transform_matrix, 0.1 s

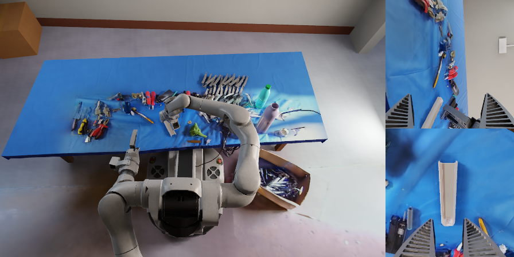R 551 123 71, 35 19 -92, -47 88 0, 51. L 357 268 161, 92 2 -39, 39 -3 92, 119. Camera -177 -26 1279, 48 -1 -88, 2 -100 2
right matrix: -0.807 -0.472 0.354 0.551 -0.431 0.882 0.191 0.123 -0.403 0.001 -0.915 0.071; gripper: 0.051
left matrix: -0.007 0.385 0.923 0.357 0.999 -0.029 0.020 0.268 0.034 0.922 -0.385 0.161; gripper: 0.119

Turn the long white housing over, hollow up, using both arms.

right matrix: -0.808 -0.471 0.353 0.552 -0.431 0.882 0.190 0.123 -0.401 0.002 -0.916 0.066; gripper: 0.052
